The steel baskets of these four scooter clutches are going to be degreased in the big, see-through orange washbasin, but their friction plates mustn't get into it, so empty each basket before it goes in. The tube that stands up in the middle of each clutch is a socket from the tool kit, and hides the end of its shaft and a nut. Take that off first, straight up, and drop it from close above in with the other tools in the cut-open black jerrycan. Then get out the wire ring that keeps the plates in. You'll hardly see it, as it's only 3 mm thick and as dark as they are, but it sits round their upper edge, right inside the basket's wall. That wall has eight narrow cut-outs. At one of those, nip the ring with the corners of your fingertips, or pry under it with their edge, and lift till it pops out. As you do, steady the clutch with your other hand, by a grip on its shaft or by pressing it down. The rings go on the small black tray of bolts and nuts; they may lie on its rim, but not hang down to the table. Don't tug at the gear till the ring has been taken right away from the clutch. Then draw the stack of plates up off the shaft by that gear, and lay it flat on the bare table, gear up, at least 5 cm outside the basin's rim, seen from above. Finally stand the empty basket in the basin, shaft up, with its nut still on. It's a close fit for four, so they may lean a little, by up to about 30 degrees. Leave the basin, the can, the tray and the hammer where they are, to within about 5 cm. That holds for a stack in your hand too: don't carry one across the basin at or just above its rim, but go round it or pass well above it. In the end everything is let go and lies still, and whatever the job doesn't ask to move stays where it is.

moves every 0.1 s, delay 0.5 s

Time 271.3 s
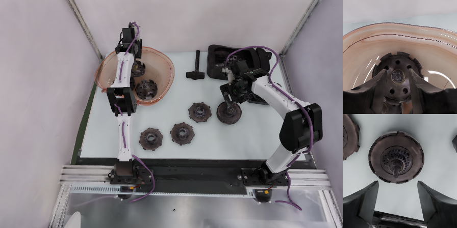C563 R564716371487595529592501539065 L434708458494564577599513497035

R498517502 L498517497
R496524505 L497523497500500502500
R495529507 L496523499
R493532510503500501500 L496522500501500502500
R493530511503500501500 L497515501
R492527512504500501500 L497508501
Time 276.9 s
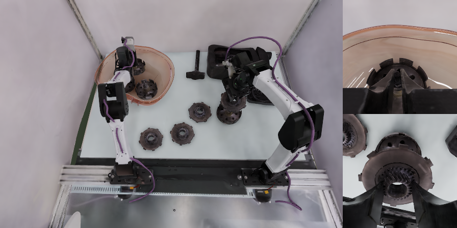C563 R563706373487594530592500538044 L431714459503532595600500497009

R500506501 L498516498496499500491
R500506501 L498515498496499500491
R500506501 L499515497496500501491
R501506501 L500515497496500501491
R501504500 L500515497496500502491
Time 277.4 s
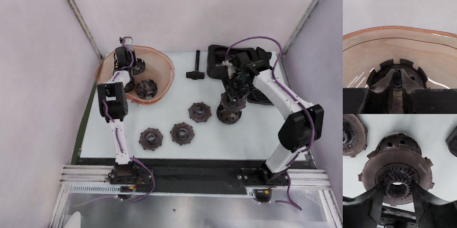C563 R563706373487594530592501538044 L430714460503531595600496498009

R501502499 L500515497496500502491
L500515497495500502491
L500515497495500502491
L500515497495500502491
L500515497495500502491
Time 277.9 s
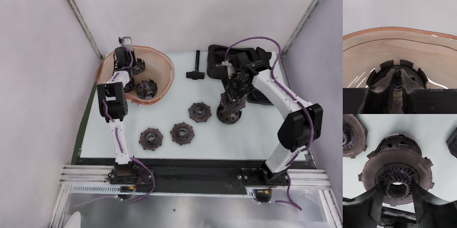C563 R563707373487595530592501538044 L430714460504530595600494498009

L500515497495500502491
R503500498 L500512498497500501491
R506500496 L500508499
R513499491 L500505499499500501491
R520496488 L501502500500500500491
R530492484 L501502500500500500523
R536486481504499500490 L501503500500500501523
R539483479505498501490 L501496500499500502521
R538485478505497501490 L499483501501500504500
R537489477504497501490 L495470497499500505500
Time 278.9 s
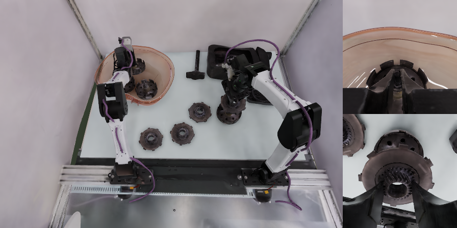C563 R564710371487596526592502538044 L430714460504530595600494498009

R536492477503497500490 L493461492496499506500
R535493477502496500490 L487461480489498506500
R535493477502496500490 L480460469484497507500
R532497477501496500490 L473460459480496507500
R528502477501496500490 L466462452478495508500
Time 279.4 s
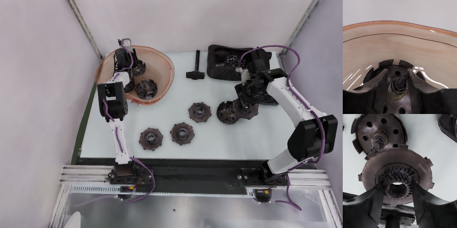C563 R578709364488595528593502536044 L430717460505531595599489498032

R519513481500495501490 L464463450478495509500
R512521486500495501490 L468465449478496510500
R504530494501495501490 L484467455484501509500
R500534501503496501490 L496468460490505508500
R499535506505497501490 L500471467495506507500
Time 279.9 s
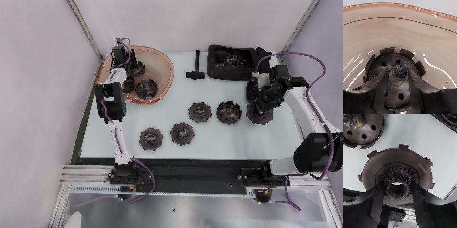C563 R593708357488595530594501535044 L428719452505549587599486502032

R500535509505498501490 L500471476500506507500
R500532511505498501490 L502466489504507507500
R500532511505499501490 L506462497506508507500
R500528510504499501490 L508457503508508508500
R500524508503499501490 L508456504508508508500
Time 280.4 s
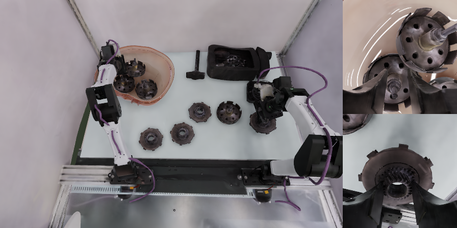C563 R597720350487596525593503537044 L415722435496572569598490515032

R501515508 L508456504508508508500
R501510508 L508456504508508507500
R500505506 L508458504508507507500
R500503503 L506464504507505505500
R499503501 L505477503505503504500
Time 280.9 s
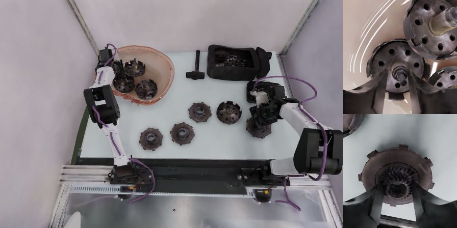C563 R597733350487595527592502538044 L413725429496576565598490517032

R499503500 L504492503502502502500
R499503499 L501502502
R499502499 L499504502
R500502499499499501514 L498504502
R500501499500500500514 L498504502
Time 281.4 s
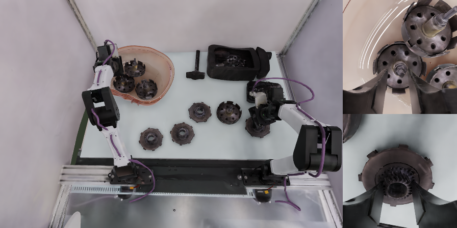C563 R597736352487595530592501538044 L414715430496571570599495511032

R500501499500500500514 L499503502
R500501498 L499503502
R500501496 L500504502
R500502495 L500504501
R500502495 L501506501
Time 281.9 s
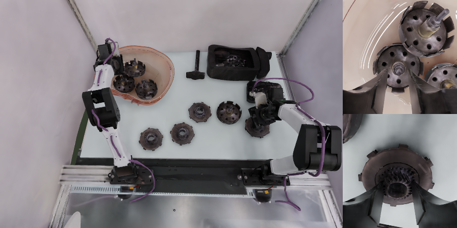C563 R597737352486594530592501539050 L415713430496571571600497509032

R500495495 L500506500
R500489495 L500504500
R500474496
R500459499
R501456503
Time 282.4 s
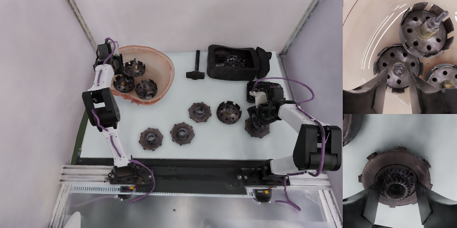C563 R597737353486594531592501539057 L415712430496570571600497509032

R501453502
R501455497499501500500
R501454496499502500500
R504451500504505501510
R507450502508509501510
